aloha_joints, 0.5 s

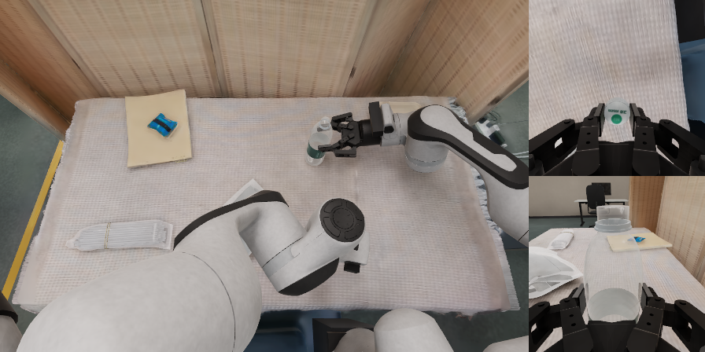R joints 102 -85 -109 -113 -7 128 -149, 576 -172 132, 2 96 -26, 100 -2 0, 56. L joints -52 2 -4 -147 0 149 2, 250 -124 126, 0 0 -100, -97 23 0, 28. Camera 144 -14 873, 39 2 -92, 0 -100 -2
[-0.913, 0.027, -0.064, -2.570, -0.002, 2.600, 0.037, 0.33, 1.778, -1.479, -1.910, -1.965, -0.115, 2.230, -2.597, 0.66]

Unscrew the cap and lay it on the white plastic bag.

[-0.922, 0.235, -0.059, -2.533, 0.039, 2.762, -0.019, 0.00, 1.778, -1.479, -1.910, -1.965, -0.115, 2.230, -2.597, 0.19]
